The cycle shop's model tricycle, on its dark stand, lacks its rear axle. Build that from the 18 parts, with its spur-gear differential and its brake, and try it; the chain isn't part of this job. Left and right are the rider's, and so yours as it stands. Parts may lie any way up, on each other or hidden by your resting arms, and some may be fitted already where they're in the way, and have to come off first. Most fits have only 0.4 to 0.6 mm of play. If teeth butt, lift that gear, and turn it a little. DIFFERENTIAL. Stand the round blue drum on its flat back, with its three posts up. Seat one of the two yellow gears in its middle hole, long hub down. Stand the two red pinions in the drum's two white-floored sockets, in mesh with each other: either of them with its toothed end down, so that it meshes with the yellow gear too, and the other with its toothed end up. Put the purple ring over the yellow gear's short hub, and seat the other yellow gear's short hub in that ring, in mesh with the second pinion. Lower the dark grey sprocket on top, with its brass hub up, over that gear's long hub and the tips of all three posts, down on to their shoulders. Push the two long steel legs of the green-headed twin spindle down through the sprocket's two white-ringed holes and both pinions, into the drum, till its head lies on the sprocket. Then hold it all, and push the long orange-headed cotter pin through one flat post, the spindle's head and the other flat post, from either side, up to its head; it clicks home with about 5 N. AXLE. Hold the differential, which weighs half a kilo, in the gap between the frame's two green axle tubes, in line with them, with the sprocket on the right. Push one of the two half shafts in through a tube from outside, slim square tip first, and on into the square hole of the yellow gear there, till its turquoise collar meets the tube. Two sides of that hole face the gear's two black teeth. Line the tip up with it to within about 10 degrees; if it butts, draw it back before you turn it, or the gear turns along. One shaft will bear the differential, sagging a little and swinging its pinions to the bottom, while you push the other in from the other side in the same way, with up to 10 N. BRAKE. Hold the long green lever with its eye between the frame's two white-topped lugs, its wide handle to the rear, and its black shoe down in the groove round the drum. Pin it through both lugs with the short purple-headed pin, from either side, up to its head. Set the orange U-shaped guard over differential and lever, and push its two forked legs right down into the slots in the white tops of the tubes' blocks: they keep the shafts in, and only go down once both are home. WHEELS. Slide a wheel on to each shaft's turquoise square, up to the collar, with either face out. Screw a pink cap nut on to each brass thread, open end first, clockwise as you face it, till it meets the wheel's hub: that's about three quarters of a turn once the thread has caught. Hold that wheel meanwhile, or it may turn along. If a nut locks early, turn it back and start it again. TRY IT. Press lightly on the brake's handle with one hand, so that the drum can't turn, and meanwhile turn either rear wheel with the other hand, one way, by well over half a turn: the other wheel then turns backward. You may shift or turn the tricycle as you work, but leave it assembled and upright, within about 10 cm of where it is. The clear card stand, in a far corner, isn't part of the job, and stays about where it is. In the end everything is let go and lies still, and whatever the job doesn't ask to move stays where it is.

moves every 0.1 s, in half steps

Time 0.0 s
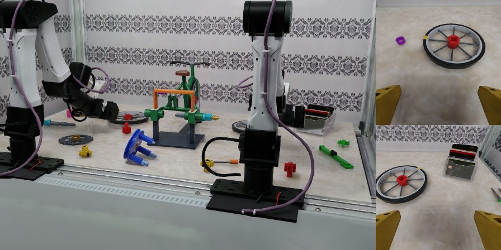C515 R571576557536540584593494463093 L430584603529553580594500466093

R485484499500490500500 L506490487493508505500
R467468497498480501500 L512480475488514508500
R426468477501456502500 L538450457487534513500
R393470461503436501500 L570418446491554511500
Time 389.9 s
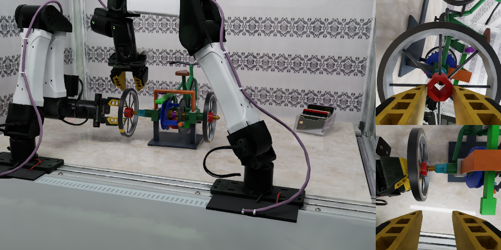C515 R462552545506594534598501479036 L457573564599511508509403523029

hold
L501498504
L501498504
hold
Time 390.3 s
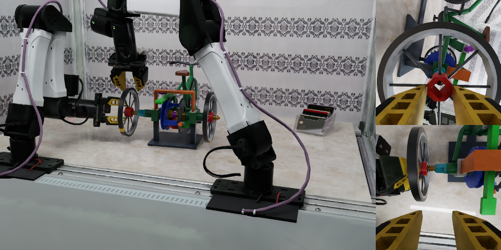C515 R462552545506594534598501479036 L457572565599510507508403522029

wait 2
L503500501
L506500500
L508500499
L508500499
L508500499
L511498501
L513498500
L513500500
L513500500
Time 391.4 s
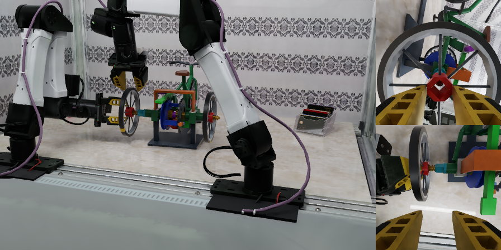C515 R462552545506594534598501479036 L458572564599510507509403521029

L515500499
L513498500
L515496499
L512498498
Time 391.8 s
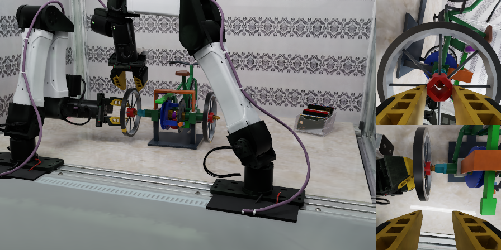C515 R462552545506594534598501479036 L459572564599510507509403521029

L508498499
L506498500
L506498500
L506498500
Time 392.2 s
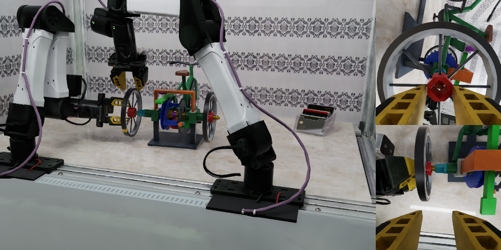C515 R462552545506594534598501479036 L459572564599510507509403521029

L504498501
hold
hold
hold
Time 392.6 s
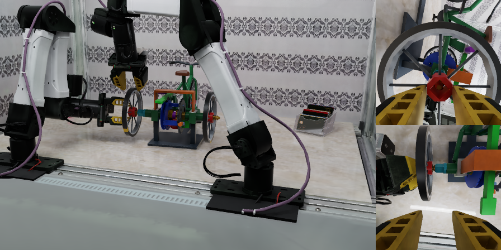C515 R462552545506594534598501479036 L460572564599510508508403522029

hold
L502500499
L503502497
L506502498
L506502498
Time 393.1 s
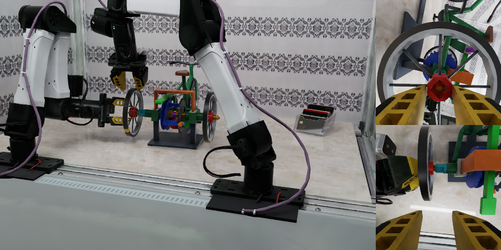C515 R462552545506594534598501479036 L460572564599510508508403522029

L504500499
L504498499
L506498500
L506498500
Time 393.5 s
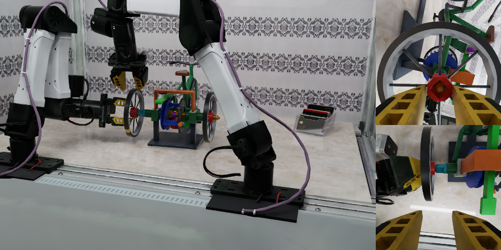C515 R462552545506594534598501479036 L461573564599510508509403522029

L506498500
L506498500
L508500499
L510500499497502499490
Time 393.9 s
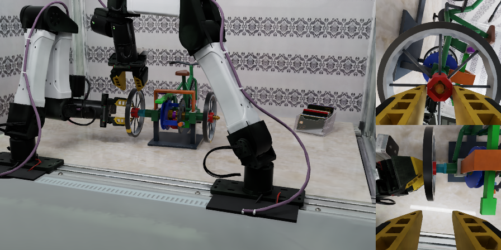C515 R462552545506594534598501479036 L462572564599510508508403522029

L510500499496502499490
L514500497494502500490
L516500497492502501490
L520500495492504501490
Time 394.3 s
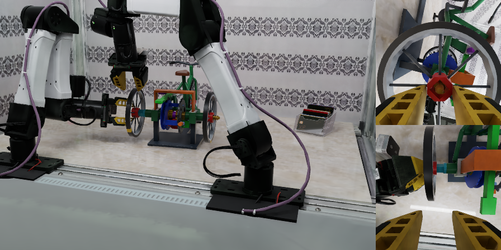C515 R462552545506594534598501479036 L463572563599510508508403524029

L521500495492504501490
L518500498492502501490
L512500498492502501490
L512500498494502500490
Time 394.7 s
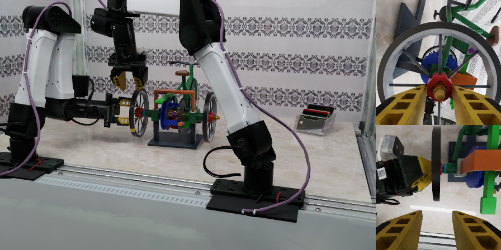C515 R462552545506594534598501479036 L465572563599510508508404526029

L512500498494502502490
L512500498
L508500499
L506500500
